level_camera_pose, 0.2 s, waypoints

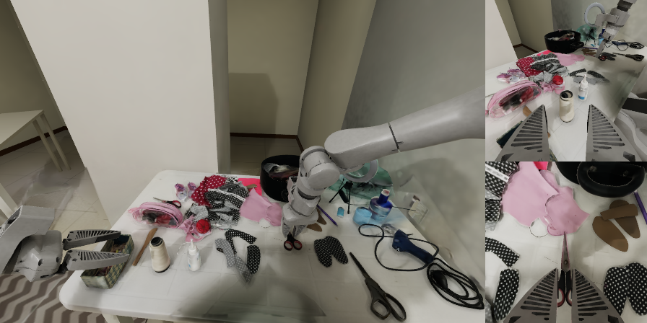R 174 559 474, -2 97 24, 100 0 8, 24. L -318 445 332, 63 57 52, 64 0 -77, 79. Base. Camera 616, 1 50 87, 100 -1 0
R544640369498597524600500508024 L421611333563557552564500423079 B500500500

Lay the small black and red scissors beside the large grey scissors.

R545640365498597524600500507000 L421611333563557552564500423080
